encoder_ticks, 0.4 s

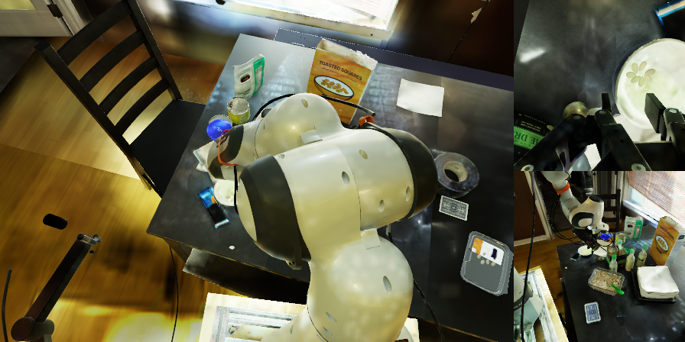R joints 16 19 7 -141 26 159 -12, 439 204 104, -4 19 -98, -18 96 20, 38. Camera 8 126 1035, 46 6 -89, 12 -99 0
2227,2259,2130,447,2344,3859,1914,38

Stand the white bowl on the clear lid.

2228,2266,2130,451,2349,3865,1909,38
